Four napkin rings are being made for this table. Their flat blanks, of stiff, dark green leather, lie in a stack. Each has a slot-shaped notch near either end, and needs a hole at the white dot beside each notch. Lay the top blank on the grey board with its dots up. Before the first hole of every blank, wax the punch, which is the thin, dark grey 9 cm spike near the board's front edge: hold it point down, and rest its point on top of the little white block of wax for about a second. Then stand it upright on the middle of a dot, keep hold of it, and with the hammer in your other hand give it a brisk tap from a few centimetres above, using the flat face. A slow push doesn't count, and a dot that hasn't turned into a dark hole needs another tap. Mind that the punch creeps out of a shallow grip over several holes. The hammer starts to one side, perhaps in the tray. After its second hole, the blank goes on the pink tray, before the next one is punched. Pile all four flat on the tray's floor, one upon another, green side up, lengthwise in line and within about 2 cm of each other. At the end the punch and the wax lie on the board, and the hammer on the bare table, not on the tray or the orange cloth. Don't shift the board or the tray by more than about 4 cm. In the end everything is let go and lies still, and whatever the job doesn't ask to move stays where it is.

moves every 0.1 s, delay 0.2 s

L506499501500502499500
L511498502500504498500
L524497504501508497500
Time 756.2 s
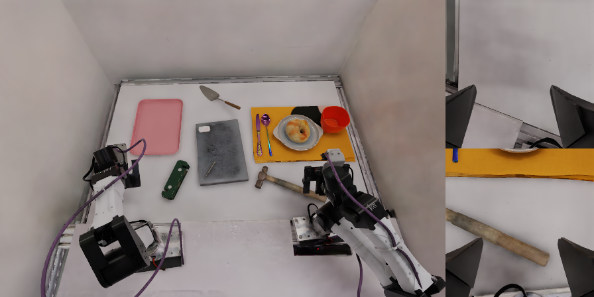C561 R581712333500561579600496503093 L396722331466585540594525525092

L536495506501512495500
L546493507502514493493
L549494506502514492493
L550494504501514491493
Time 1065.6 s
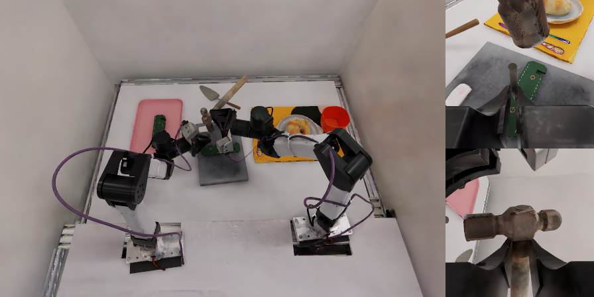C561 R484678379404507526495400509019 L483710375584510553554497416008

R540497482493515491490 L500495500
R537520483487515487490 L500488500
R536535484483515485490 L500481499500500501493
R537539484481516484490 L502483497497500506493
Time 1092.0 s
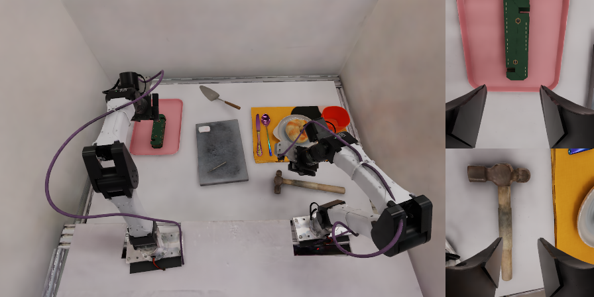C561 R566711342468593517514487598043 L420703393498585552600500503066

done
